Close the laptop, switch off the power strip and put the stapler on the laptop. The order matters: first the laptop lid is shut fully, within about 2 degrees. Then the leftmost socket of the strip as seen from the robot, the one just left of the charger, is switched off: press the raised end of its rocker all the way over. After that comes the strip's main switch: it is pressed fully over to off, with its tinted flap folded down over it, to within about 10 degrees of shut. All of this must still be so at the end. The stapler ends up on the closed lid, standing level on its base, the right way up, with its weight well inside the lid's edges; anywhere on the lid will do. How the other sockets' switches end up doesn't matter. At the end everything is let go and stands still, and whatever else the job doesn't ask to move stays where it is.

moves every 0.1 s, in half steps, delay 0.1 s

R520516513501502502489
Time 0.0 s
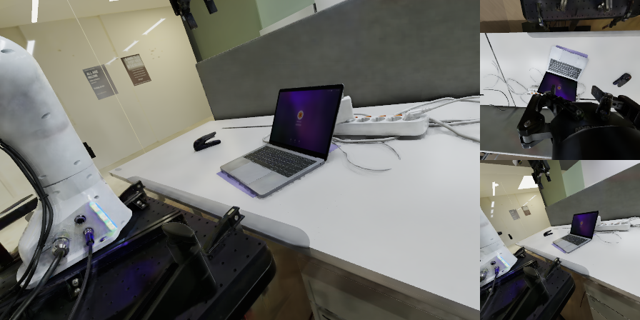C520 R487476421513599504431506572084e381399348

R543532526499506503489
R563544539500508504491
R578550549500512504489
R586552554500512504490
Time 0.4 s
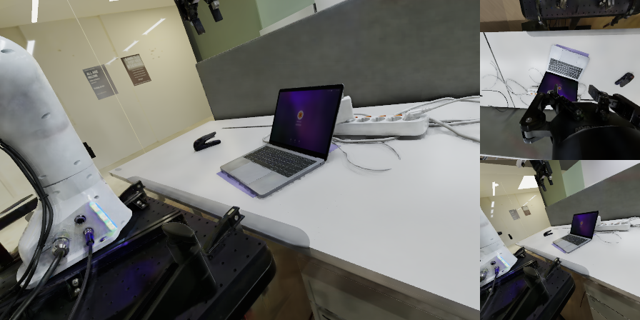C520 R490480423512599503432506573073e385398352

R587550556502514506492
R588550558502514506490
R588548558502514506490
R585546557502514506490
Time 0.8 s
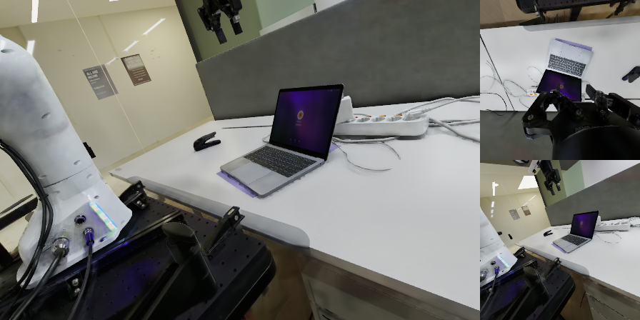C520 R501489429510600501435506576061e397396362

R585546557501514504483
R588546558501514504490
R587546556503514503492
R588548558504514505490
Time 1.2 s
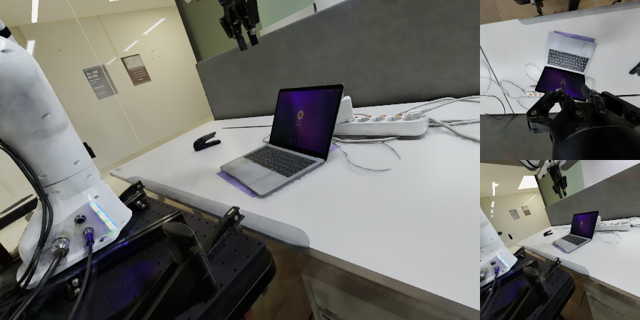C520 R511496436508600500439505579042e409397371

R589550557504514505490
R589548555501514504490
R589550557501514504488
R589550557501514504489
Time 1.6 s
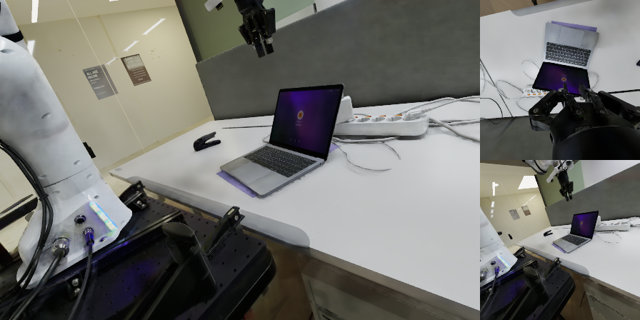C520 R521504442505600500443503582031e421401381

R589548557501514504491
R589548555502514506489
R589550555502514506490
R585548552502514506492
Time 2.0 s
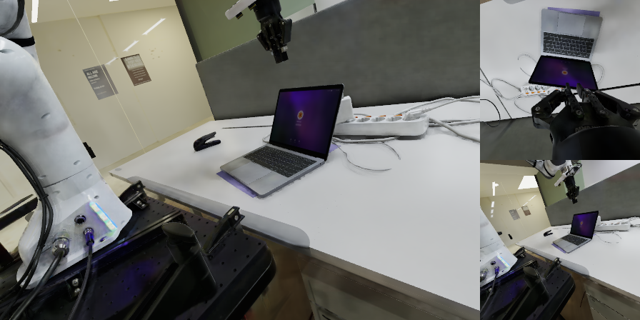C520 R532512449504600499447503584016e432408389

R580554550501514508489
R576558550501514508489
R571558549501514508490
R559568541500512506500
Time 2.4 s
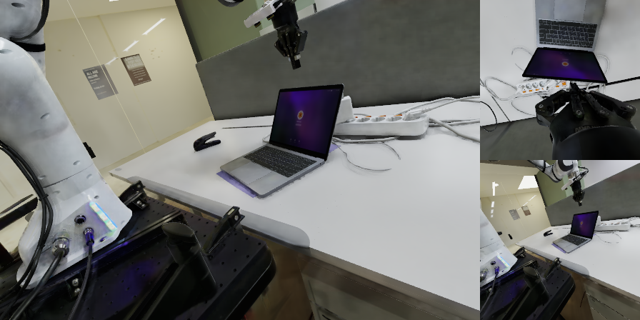C520 R542521455503600500451502587001e442417397

R547570533500508506500
R534568527500506506500
R523544521501506504500
R517534517503506503500
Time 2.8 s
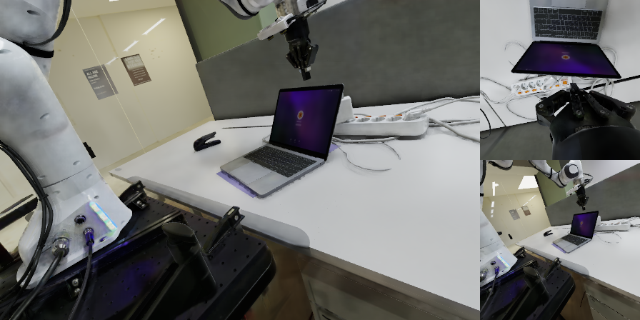C520 R548532458501600498453502588000e450426402

R514526514505506502500
R511524513504504500500
R511524513504504500500
R512522515506504500500
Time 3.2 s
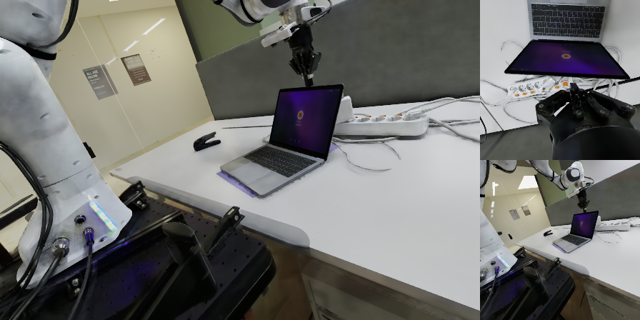C520 R549537459500600497453502588000e452429403

R512520515506504500500
R512518515506504500500
R510518515506504500500
R510518515506504500500
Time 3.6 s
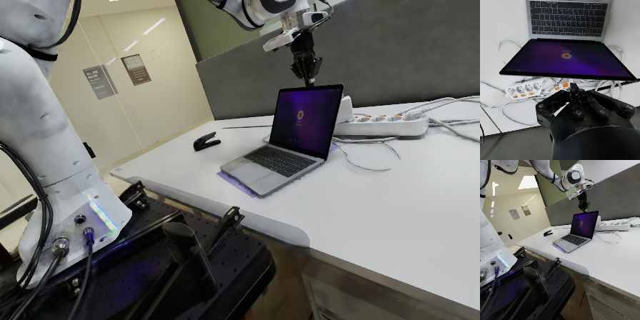C520 R549540459499600497453502588000e453431404

R510512515506504500500
R510506513506504500500
R510500513506504500500
R510498513506504500500
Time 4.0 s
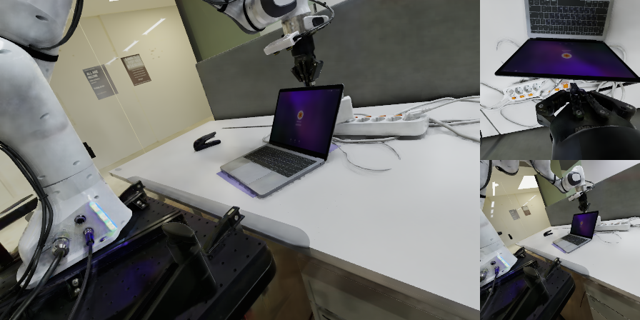C520 R549542459499600497453502588000e453432404

R510498513506504500500
R510498513506504500500
R508500510
R507500506
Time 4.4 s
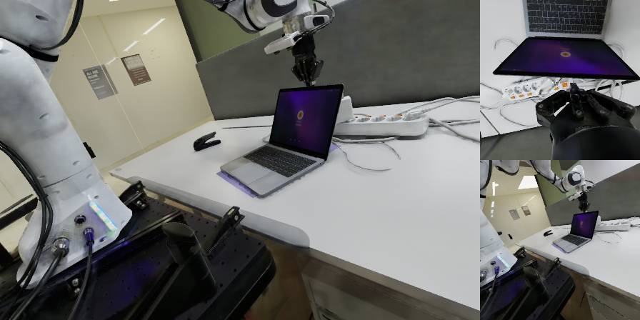C520 R550542460499600499454501589000e454432404

R503502503
R501500502
hold
hold
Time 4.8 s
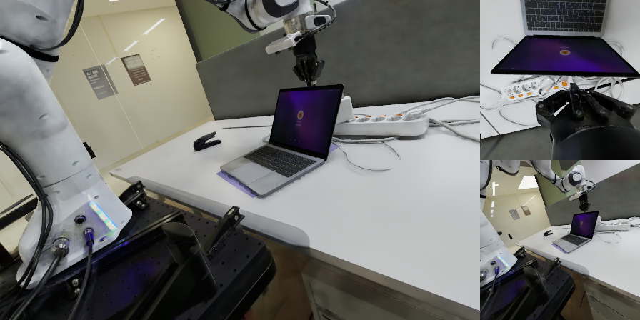C520 R551542460500600500455500589000e454432404

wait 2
R480498488
R463496478
R439484466
R415468454
R411458454
R398450448
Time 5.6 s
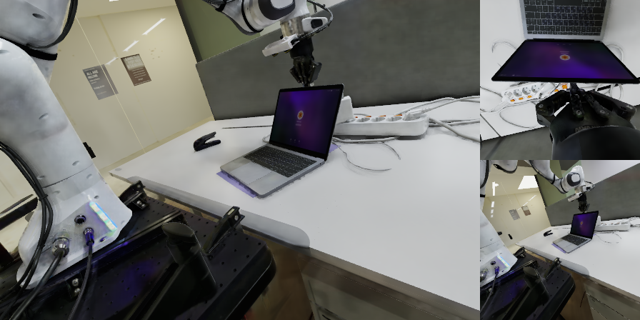C520 R547542458500600501455499589000e452429402

R390452445
R389460443
R381468438
R375474434
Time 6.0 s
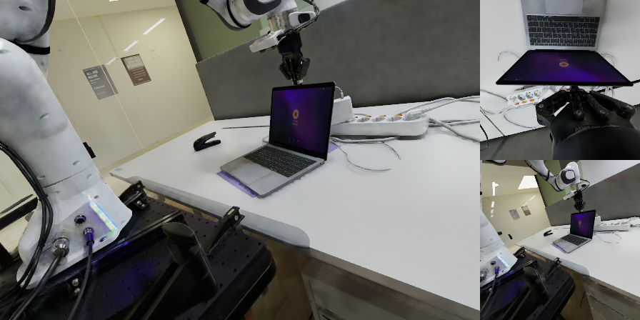C520 R538537454500600502455498589000e445419398

R381482438
R376490433494498500500
R376496431494498500500
R385500434494498500500
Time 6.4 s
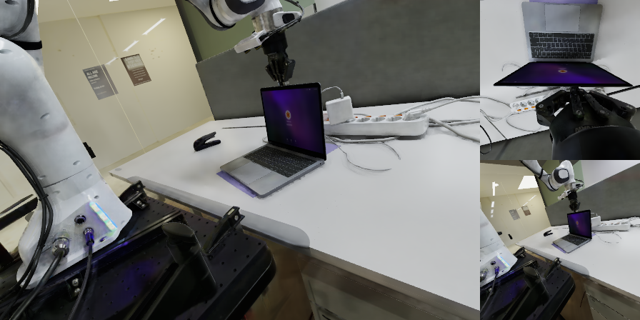C520 R526534449500600502456498590000e437411393

R385508432
R384514430
R392516433
R390524434
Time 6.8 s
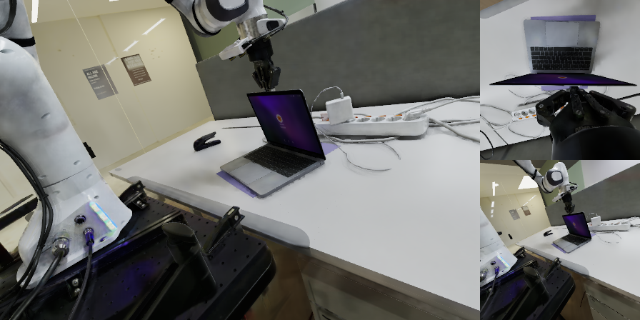C520 R514536443500600502456498590000e430406389

R391530436
R401530440
R402538442
R404544443
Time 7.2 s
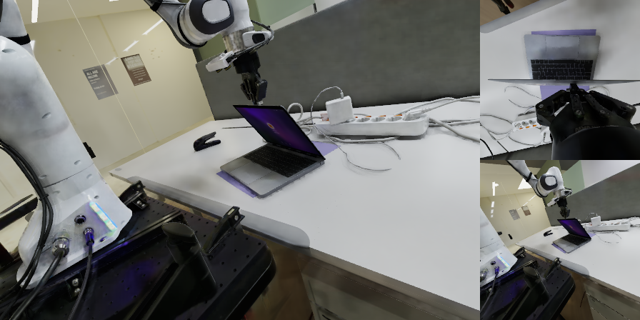C520 R503541437499600501456499590000e426403386

R413544449
R416552452
R419558455
R428554460
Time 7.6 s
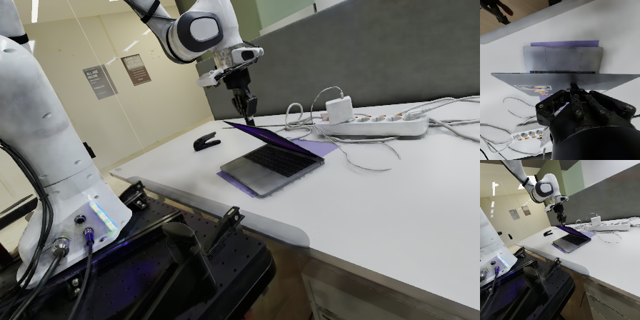C520 R494549432499600501456499590000e424403385

R433564462
R438576469
R446574472
R453580478
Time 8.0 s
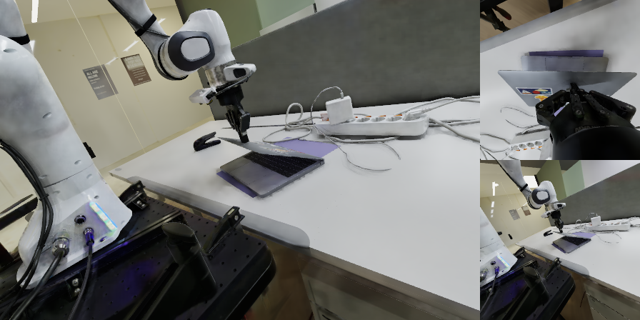C520 R486558428500600500455500590000e426404387

R460576481
R468568485
R474556484
R481546486
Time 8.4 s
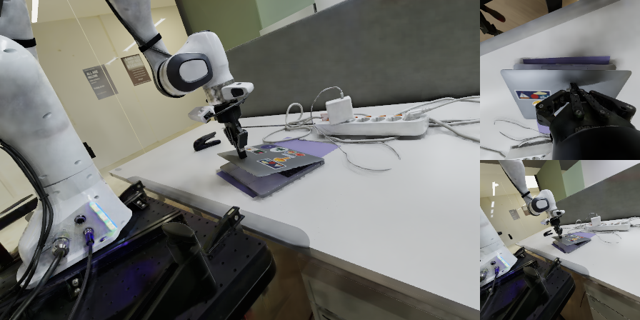C520 R482569426500600500456500590000e431408392

R486538486
R489530487
R491520488
R494518490
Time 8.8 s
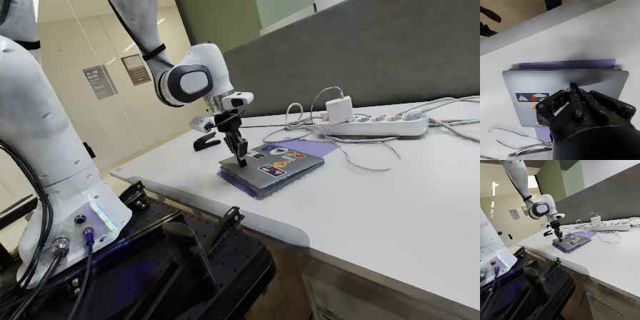C520 R480574425500600500457500590000e435411396

R494518491
R494520491
R494522491
R497520493
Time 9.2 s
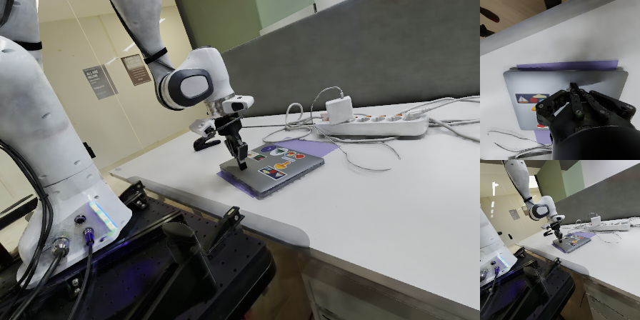C520 R480576425500600500457500590000e436413397

R497516493
R497510493
R497510493
R497510493
R497510493
R497510493
R497510493
R497510493
R497510493
R497510493
R497510493
R497510493
R497510493
R506468498
R517424504500494500500
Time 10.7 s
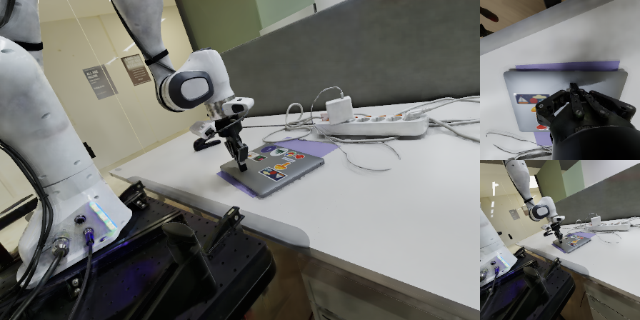C520 R480577425500600500457500590000e437413397

R538414515495490498500
R552410522487486494500
R559422528482484492500
R536446520483488496500
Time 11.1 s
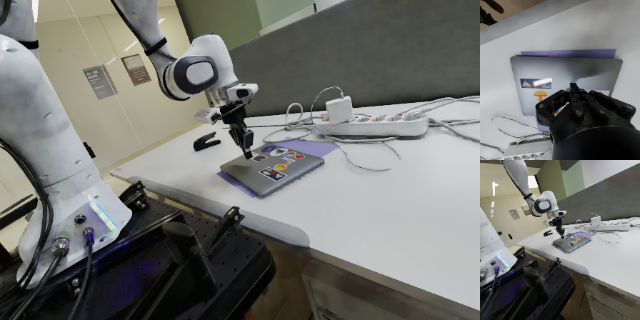C520 R488568429504600499454503589000e433410395

R539462521483490496500
R549468519481490497500
R563466524480490493500
R552476518483492494500
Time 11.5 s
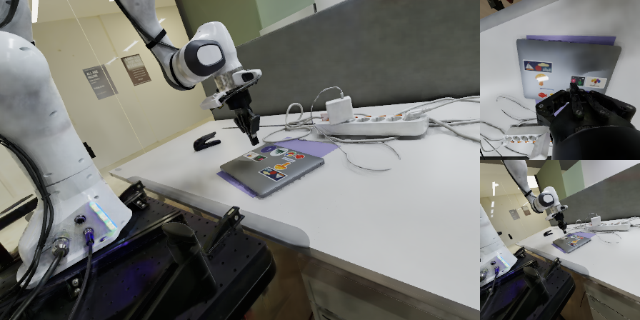C520 R497561435508599493450510586000e430409397

R555480519481492495500
R560482521479490496500
R573478527477490492500
R559482519480492493500
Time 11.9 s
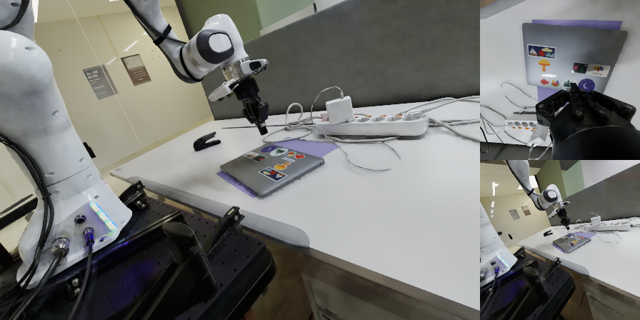C520 R504558440511599489447516584000e430411399

R561480519480492493500
R566480521478490494500
R577474525477490492500
R561478519480492493500
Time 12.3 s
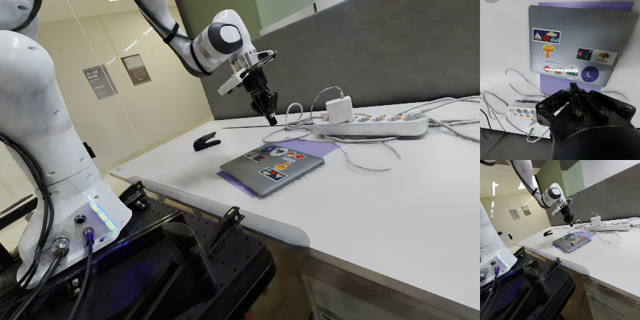C520 R514554445516597484445522580000e432414403

R564478520479492491500
R568478520477490492500
R579472525475490491500
R563478518477492492500
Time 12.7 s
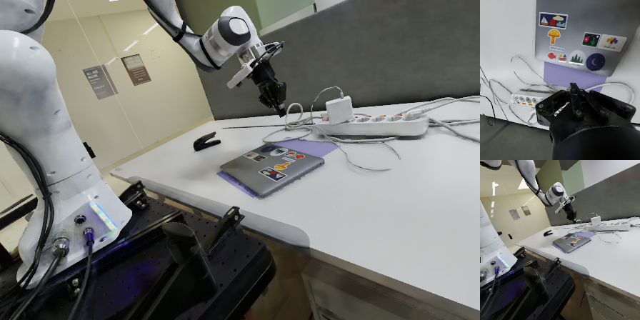C520 R523551451520596479443529577000e434418407

R568478520477490492500
R573478522477490490500
R584472527475488491500
R569478518477490492500
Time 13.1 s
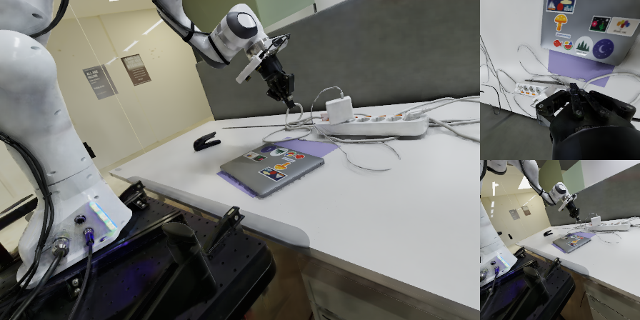C520 R532548456525593474442536573000e437423412

R573486516480490493500
R581496515483490494500
R590500516483490496500
R600510514484492498500
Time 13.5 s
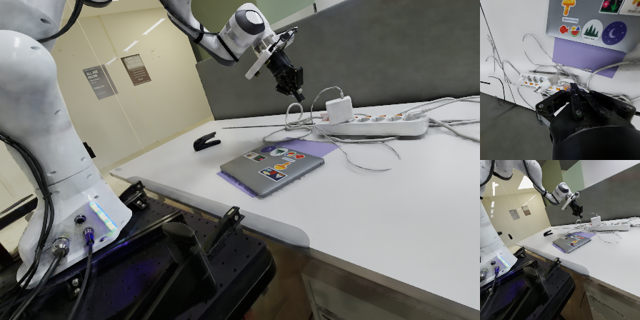C520 R542546461529591471442541570000e440430416

R604520512487494501500
R601528511490496502500
R593542502491496504500
R586554494493496503500
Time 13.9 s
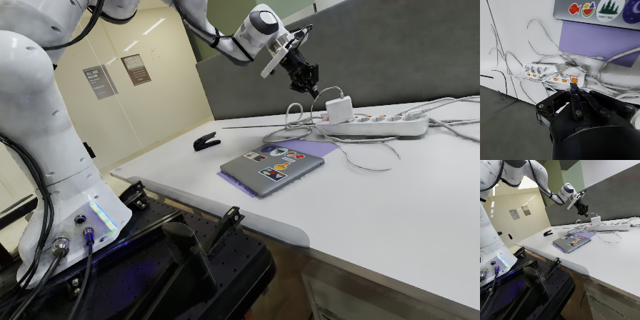C520 R556549463531589468442545568000e447441419

R564546492493496505500
R551548482493496505500
R542546477493496505500
R532536477495496504500
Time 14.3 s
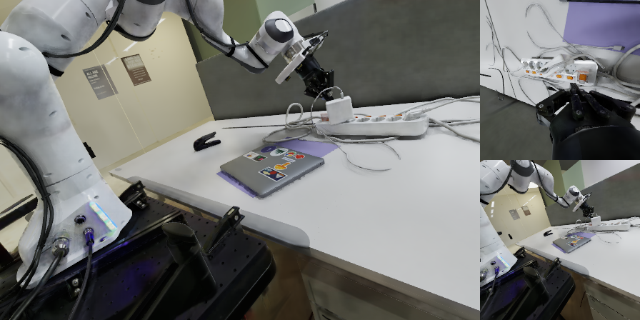C520 R566557461532589467442546568000e454453419

R523536482496496506500
R515534488498496505500
R510530494498494505500
R507522497497494503500
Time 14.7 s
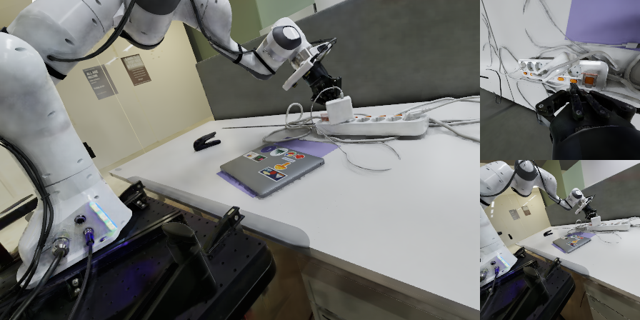C520 R569564458531589466442546568000e457459418

R506520500497494503500
R507516501499494503500
R507516501499494503500
R507512501
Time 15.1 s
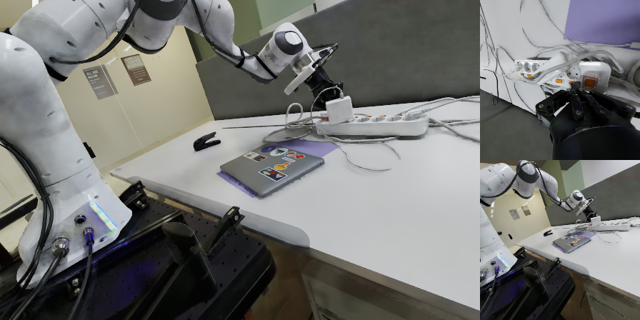C520 R569568457530589466442546567000e458462418

R507512501
R505514502
R504516500
R504516500
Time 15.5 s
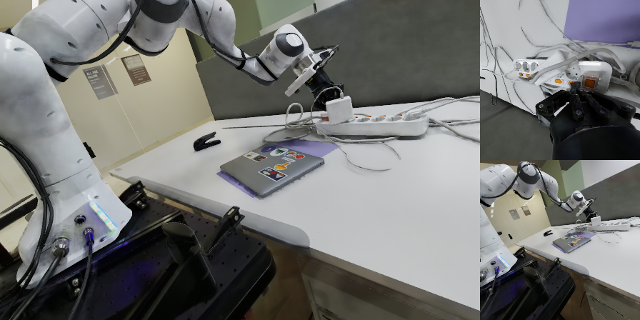C520 R570569457530589466442546567000e458463418

R504514499
R504514499
R502514499
R502514499
R502514499
R501514497
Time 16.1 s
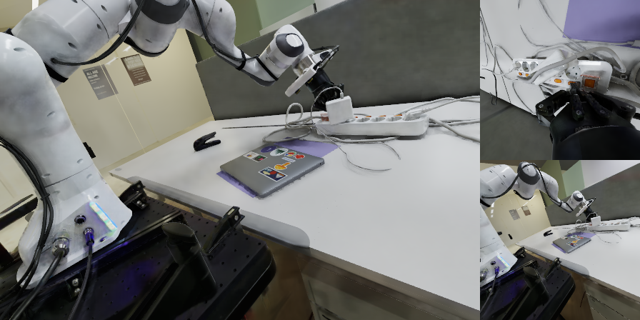C520 R570569458531589466442546567000e458464418

R501514497
R501514497
R501514497
R501512497
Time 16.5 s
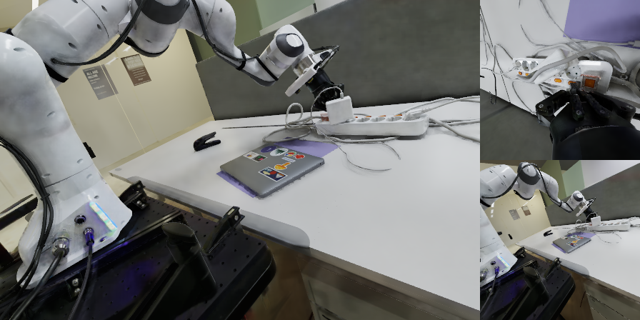C520 R570569458531589466441546566000e458463418

R501512497
R501514497
R488488496
R477462496
R449458503
R427458505
R414458506
R419460502
R441472493
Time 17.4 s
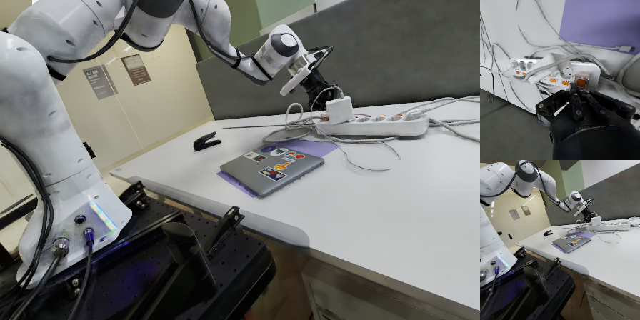C520 R564568461530590468439544566000e456459419

R464484484
R483494483
R490498485
R494494490
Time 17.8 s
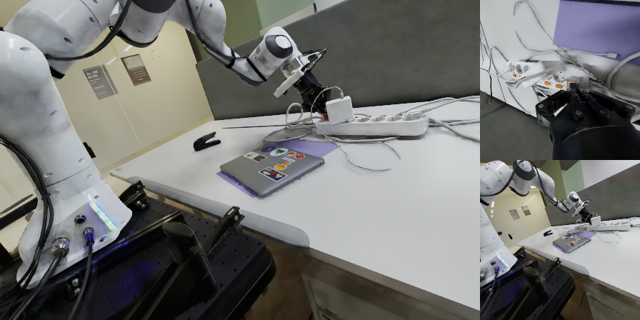C520 R560568462529590467439544566000e453456421

R497496493
R500500496
R501500497
R504506499
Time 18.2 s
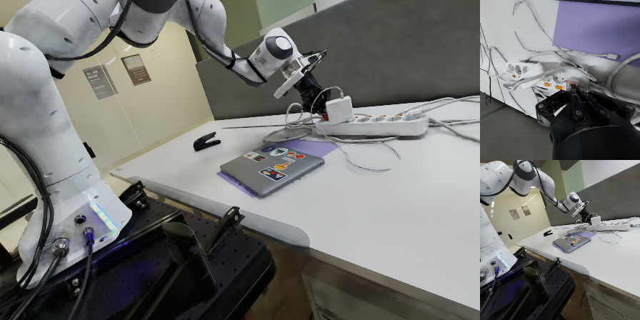C520 R560569461529590467439544566000e454456421

R504512500
R504510499
R504510499
R503510497
R503510497
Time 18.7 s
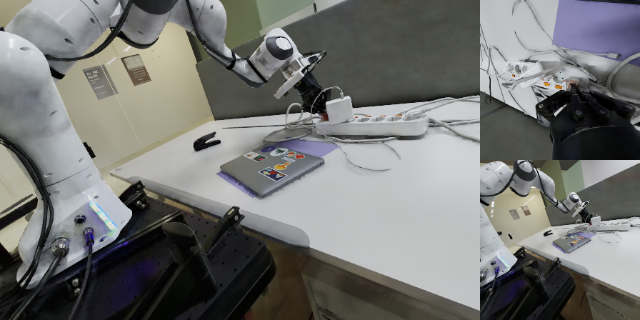C520 R560569462529590467439544566000e454457421

R500510496
R500510496
R500510496
R500510496
R500510496
R500510496
R500510496
R500510496
R500510496
R500510496
R502468499497502499500
R503426501496502501500
R503394501495504509500
R496368495493504514500
R475384480491502525500
R454412465492502533500
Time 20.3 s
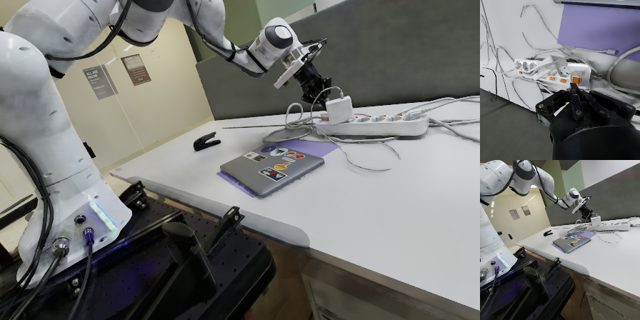C520 R562557463526590465438543566000e454455419

R440458453491502536500
R435492446492502533500
R445518455493500524500
R454532466494500517500
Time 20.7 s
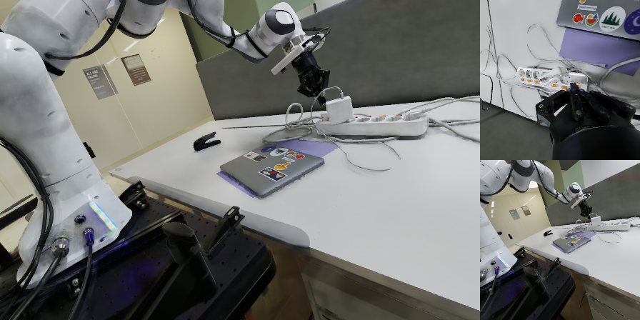C520 R557555458514592463434536565000e455452417

R464534475496500510500
R474536484496500506500
R486526491
R495516498
